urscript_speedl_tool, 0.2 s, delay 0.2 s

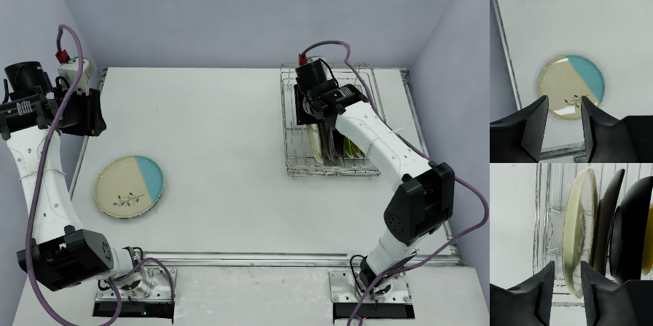R 170 746 566, 1 75 66, 99 -8 7, 28. L -355 654 476, 14 72 68, 98 0 -19, 36. Camera 962, 0 87 49, 100 0 0

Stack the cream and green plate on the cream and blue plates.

speedl(in_tool([0.001, -0.001, 0.003, 0.00, 0.00, 0.00]), a=5) # right
rq_move(173) # right
speedl(in_tool([0.000, 0.000, 0.000, 0.00, 0.00, 0.00]), a=5) # left
rq_move(151) # left
